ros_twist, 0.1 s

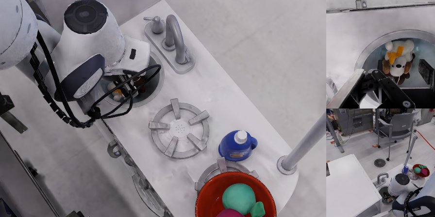R 589 163 5, 12 3 -99, 2 100 3, 60. Camera 418 -250 983, 20 29 -94, 82 -58 0

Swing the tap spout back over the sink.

twist: {linear: {x: -0.004, y: -0.008, z: 0.208}, angular: {x: 0.06, y: 0.02, z: -0.45}}
gripper: {position: 0.060}
